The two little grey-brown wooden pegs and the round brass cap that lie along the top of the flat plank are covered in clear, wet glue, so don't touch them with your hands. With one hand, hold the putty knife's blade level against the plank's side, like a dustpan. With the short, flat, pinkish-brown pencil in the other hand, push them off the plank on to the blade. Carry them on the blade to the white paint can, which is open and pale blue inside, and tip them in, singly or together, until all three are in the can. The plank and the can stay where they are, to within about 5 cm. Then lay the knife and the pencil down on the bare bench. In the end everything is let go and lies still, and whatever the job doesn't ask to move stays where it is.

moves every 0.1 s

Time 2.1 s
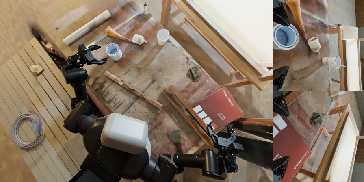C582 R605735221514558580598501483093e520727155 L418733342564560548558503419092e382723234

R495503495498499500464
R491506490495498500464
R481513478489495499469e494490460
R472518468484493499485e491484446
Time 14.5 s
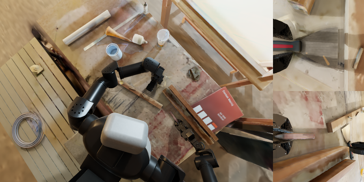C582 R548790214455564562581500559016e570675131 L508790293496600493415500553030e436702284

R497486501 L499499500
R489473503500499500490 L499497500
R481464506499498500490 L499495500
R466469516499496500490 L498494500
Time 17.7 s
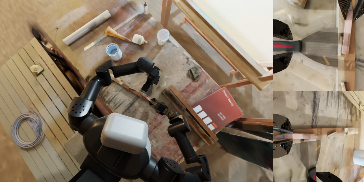C582 R496782255441568543559500581016e559707150 L501786292496600493415500553030e426702287

R510500516500494500490
R510500516501495500490
R505501509
R501500503
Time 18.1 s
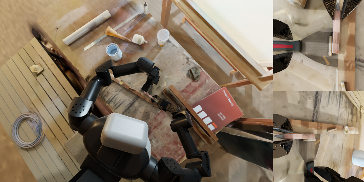C582 R499782260439568540554499584016e560708156 L501786292496600493415500553030e426702287

R498500499
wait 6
R492499498500499500490 L497500503
R486498497500498500490 L493500506
R471497499500496501490 L482500513
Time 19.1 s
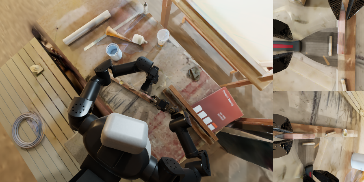C582 R494781259437568538552500585016e559709157 L498787294496600493415500553030e424702288

R462497502500495500490 L474500519
R454497509500494500490 L464500526
R453498516500493500490 L460499527
R460499518500495501490 L463500524
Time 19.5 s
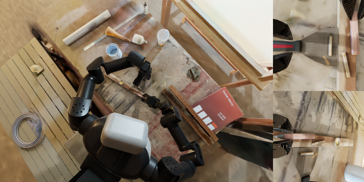C582 R478781262435568533545500589016e553714164 L485787302496600493415500553030e414700291

R469501518500497500490e478515522 L469500519
R483503513e483511514 L480499512
R490501509 L488499507
R501504508500501500490 L497500502
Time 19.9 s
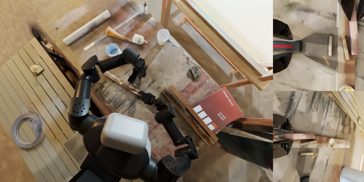C582 R469781268433568531543500590016e547719171 L476787307496600493415500553030e408698292

R505502509500502500490
R507501510500504500490
R508499511500505500490
R507500510500505500490
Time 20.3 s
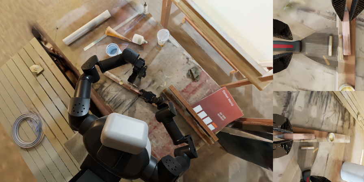C582 R471781271435568534546500589016e546719173 L476787307496600493415500553030e407698292

R507501510500506500490
R506501508500505500490
R505501507500503500490
R503501503
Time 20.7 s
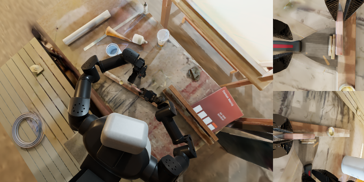C582 R473781275436567538551500586016e545720173 L476787307496600493415500553030e407698292

R502500500
R493499494 L497499503
R484498489 L492499507
R468498488 L481500515
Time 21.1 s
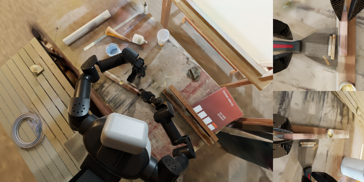C582 R470781273437568539552500585016e544720171 L475787308496600493416501554030e407697292

R459497490 L474500520
R454496497 L467499524
R457498503 L466499525
R464499509e472509514 L467499524
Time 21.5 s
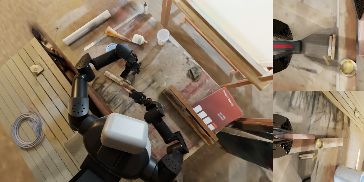C582 R452780272437567539552500585016e534724175 L462787316496600493416501554030e400694294

R471501511e475507514 L471499521
R481502508 L480499516
R489503505 L487499511
R498502504 L494498506e498502498
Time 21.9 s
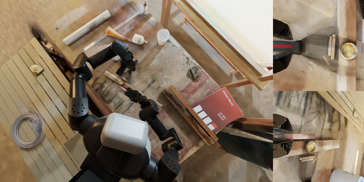C582 R444780275437567538552500586016e528726179 L455787321496600493416500554030e397692294

R500501501 L497499504
hold
hold
hold
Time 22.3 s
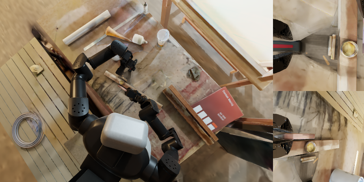C582 R444780275437567538552500586016e527726180 L454787322496600493415500553030e397693294

hold
R499502503 L497500500
R497503505500501499490 L494499500
R499502507 L495499500
R502501507 L498499500
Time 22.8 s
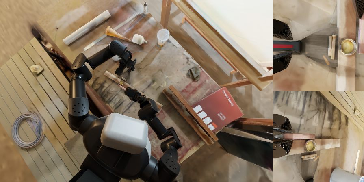C582 R443781277438568539553500585016e526726181 L453787322495600493415500553030e396692294

R506501509
R507499512
R508499514
R508499514e508495512
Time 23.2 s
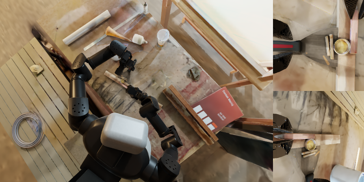C582 R446781281438568539553500585016e527725184 L453787322496600493415500553030e396692294

R509499514e509495513
R511500514
R509501511
R506499510
